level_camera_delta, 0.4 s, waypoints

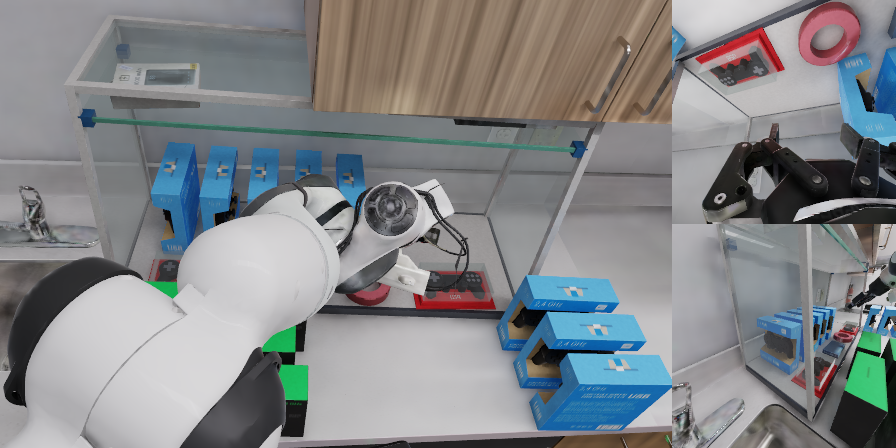R 194 709 693, 24 75 62, -94 3 33, 74. Camera 923, 7 71 70, 100 -10 0

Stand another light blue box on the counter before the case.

R414502545521457500499
